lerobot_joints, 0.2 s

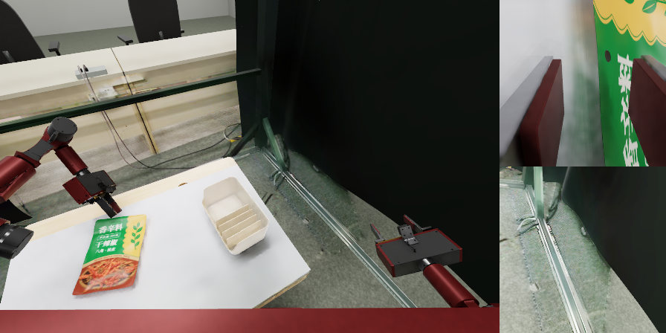R joints 75 -65 -80 -126 18 44 -9, 427 -428 83, 93 -1 -37, 12 -94 32, 92. L joints -134 -63 120 -54 -79 114 57, 505 454 43, -46 -55 -70, -78 -12 61, 26. Torso joints 425. Base. Camera 93 -2 669, 71 0 -71, 0 -100 0
{"right_j1.pos": 75.0, "right_j2.pos": -65.0, "right_j3.pos": -80.3, "right_j4.pos": -126.3, "right_j5.pos": 17.6, "right_j6.pos": 44.2, "right_j7.pos": -9.0, "right_grip.pos": 100, "left_j1.pos": -134.4, "left_j2.pos": -63.5, "left_j3.pos": 119.8, "left_j4.pos": -53.9, "left_j5.pos": -78.6, "left_j6.pos": 113.5, "left_j7.pos": 57.5, "left_grip.pos": 28, "t1.pos": 425.1, "forward.pos": 0.0, "left.pos": 0.0, "turn_left.pos": 0.0}

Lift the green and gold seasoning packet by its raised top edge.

{"right_j1.pos": 75.0, "right_j2.pos": -65.0, "right_j3.pos": -80.3, "right_j4.pos": -126.3, "right_j5.pos": 17.6, "right_j6.pos": 44.2, "right_j7.pos": -9.0, "right_grip.pos": 100, "left_j1.pos": -130.7, "left_j2.pos": -62.1, "left_j3.pos": 118.8, "left_j4.pos": -59.5, "left_j5.pos": -79.6, "left_j6.pos": 113.1, "left_j7.pos": 55.0, "left_grip.pos": 27, "t1.pos": 425.1, "forward.pos": -0.3, "left.pos": 0.1, "turn_left.pos": 0.0}
